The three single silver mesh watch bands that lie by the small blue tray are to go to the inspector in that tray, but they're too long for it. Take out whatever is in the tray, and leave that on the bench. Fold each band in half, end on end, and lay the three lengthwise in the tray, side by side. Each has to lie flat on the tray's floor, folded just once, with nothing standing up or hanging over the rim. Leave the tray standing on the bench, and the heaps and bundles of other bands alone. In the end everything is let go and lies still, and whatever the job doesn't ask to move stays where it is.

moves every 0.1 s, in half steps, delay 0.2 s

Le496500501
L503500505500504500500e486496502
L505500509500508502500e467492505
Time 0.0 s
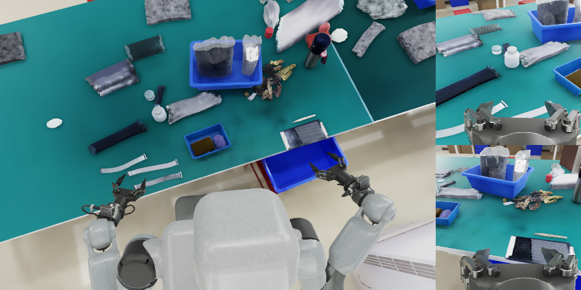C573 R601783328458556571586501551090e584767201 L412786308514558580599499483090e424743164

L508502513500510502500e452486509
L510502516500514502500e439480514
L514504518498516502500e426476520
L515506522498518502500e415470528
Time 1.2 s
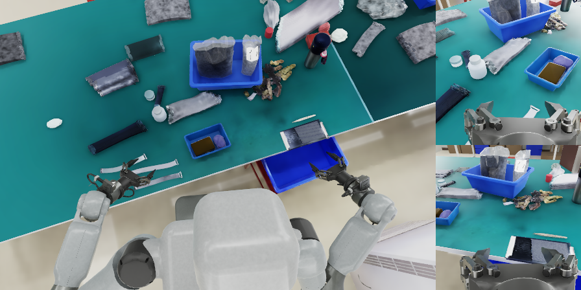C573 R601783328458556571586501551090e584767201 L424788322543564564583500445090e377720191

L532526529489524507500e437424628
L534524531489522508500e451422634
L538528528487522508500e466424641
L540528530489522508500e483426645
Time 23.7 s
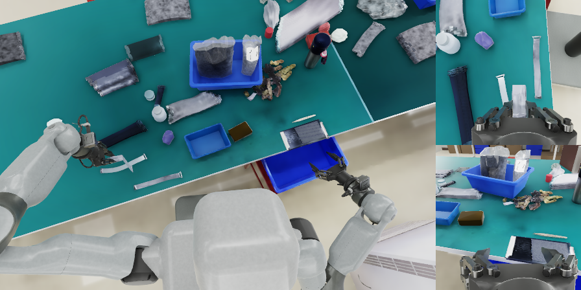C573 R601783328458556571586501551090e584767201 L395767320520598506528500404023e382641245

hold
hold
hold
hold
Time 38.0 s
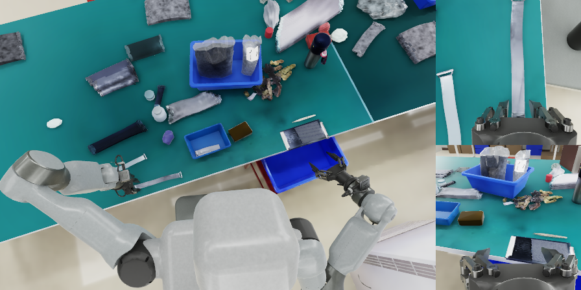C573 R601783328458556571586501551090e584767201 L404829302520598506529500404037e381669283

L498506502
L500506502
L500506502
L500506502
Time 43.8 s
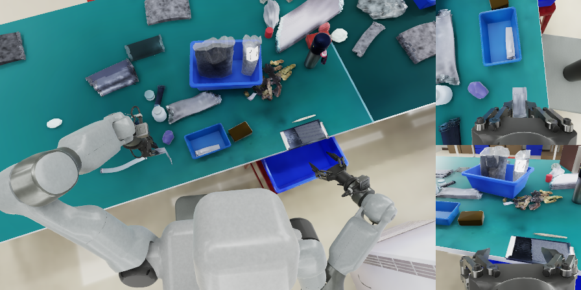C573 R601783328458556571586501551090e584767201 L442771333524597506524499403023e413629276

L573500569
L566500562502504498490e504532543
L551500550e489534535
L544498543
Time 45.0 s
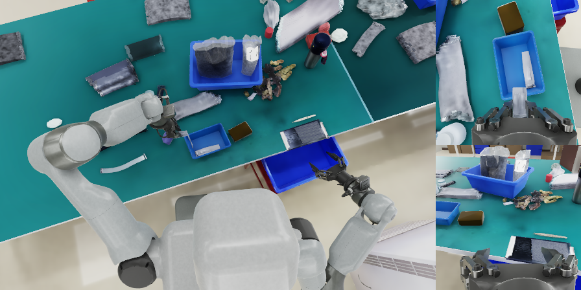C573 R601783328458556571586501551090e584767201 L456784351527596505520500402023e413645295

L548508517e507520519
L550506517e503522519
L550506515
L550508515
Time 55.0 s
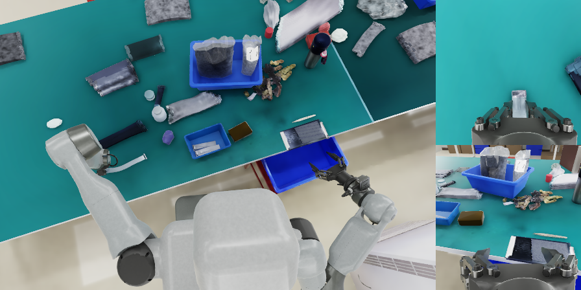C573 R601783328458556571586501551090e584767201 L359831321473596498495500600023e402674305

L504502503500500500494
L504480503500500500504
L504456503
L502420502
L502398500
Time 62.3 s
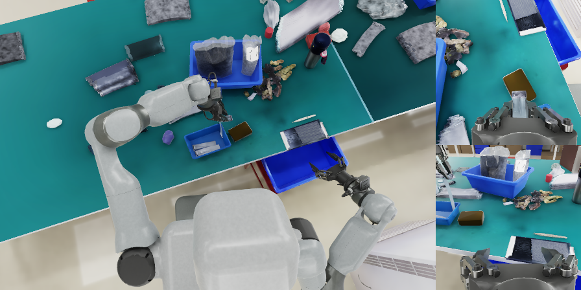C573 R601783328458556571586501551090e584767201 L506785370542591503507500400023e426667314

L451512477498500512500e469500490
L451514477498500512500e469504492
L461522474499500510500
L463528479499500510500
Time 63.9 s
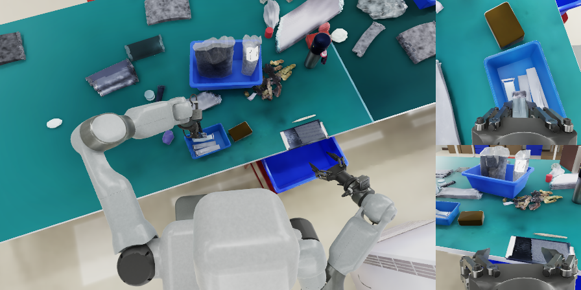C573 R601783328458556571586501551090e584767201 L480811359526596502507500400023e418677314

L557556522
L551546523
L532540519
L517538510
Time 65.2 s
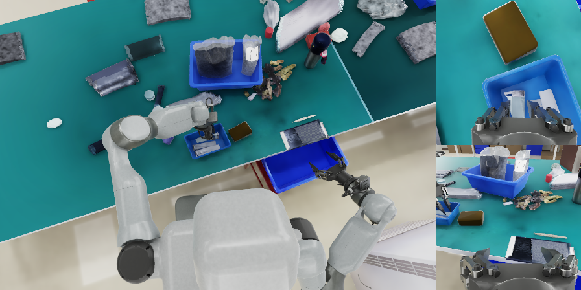C573 R601783328458556571586501551090e584767201 L492826363526597501507499400031e425692318

L446440468
L432444464500500500506
L439446461500500500506
L452456467500500500506
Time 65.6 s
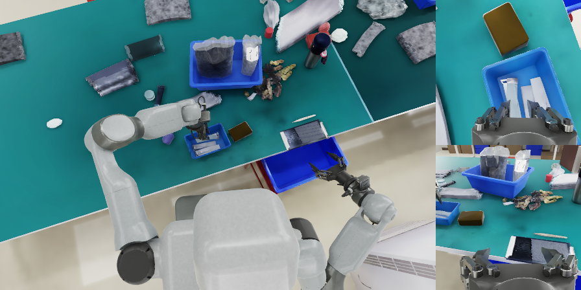C573 R601783328458556571586501551090e584767201 L482814359526596502507500400032e416683314

L463466475
L480486485
L493496493e506486499
L501502494e510490503
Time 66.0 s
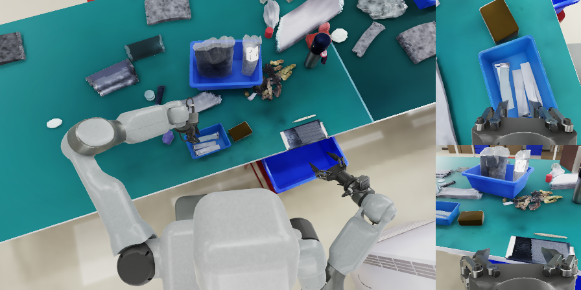C573 R601783328458556571586501551090e584767201 L474807355526596502508500400038e408676309

hold
hold
hold
hold
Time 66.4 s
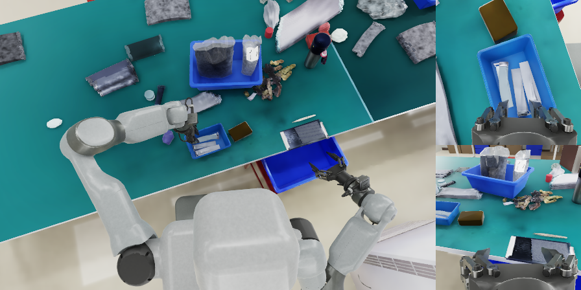C573 R601783328458556571586501551090e584767201 L474807354526596502507500400038e408674308

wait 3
L495478481500500500515
L492458460500500500515
L488436442500500500533
L486428425500502500526e475422450
L491436436500502500529e488424454
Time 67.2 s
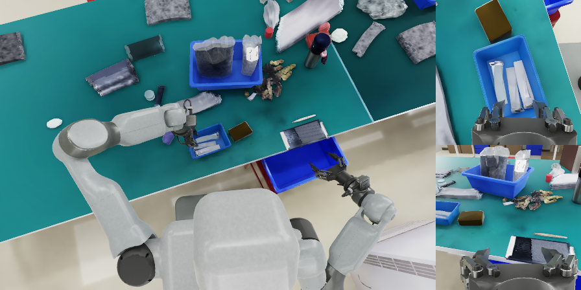C573 R601783328458556571586501551090e584767201 L472799347526597502508500400060e405668304

L489450448500502500517
L492476473500500500510
L497494492e503488494
Le508494501
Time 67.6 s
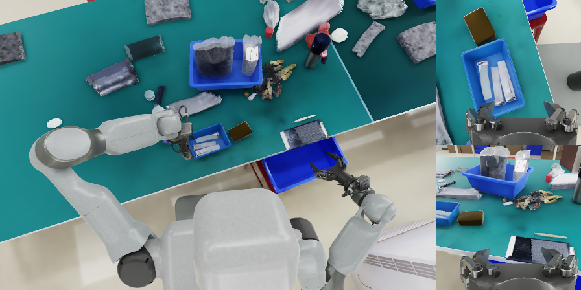C573 R601783328458556571586501551090e584767201 L471789337526597502507500400088e402657297

hold
hold
hold
hold
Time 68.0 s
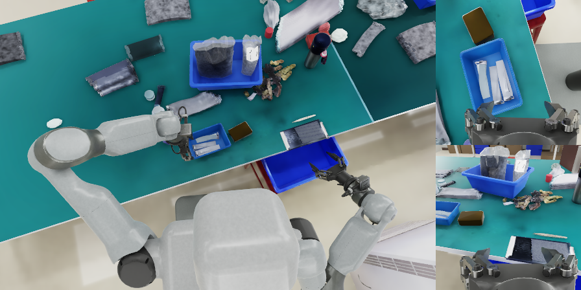C573 R601783328458556571586501551090e584767201 L471790337526597501507500400088e402656297

hold
hold
hold
hold
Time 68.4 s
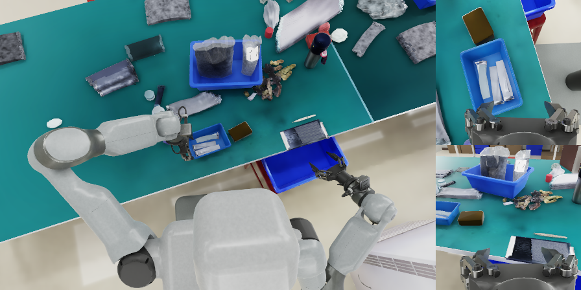C573 R601783328458556571586501551090e584767201 L471789337526597502507500400088e402656297

hold
hold
hold
hold
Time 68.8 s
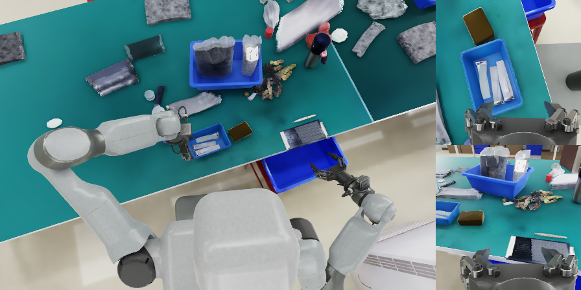C573 R601783328458556571586501551090e584767201 L471789337526597502507500400088e402656297

hold
hold
hold
hold
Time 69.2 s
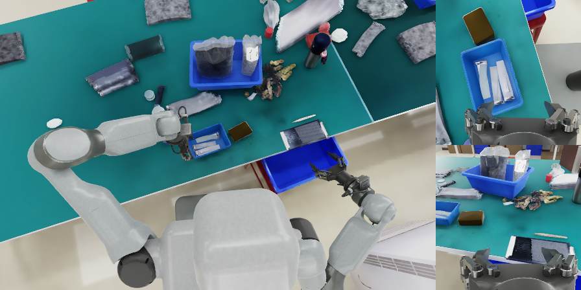C573 R601783328458556571586501551090e584767201 L471789337526597502507500400088e402656297

done
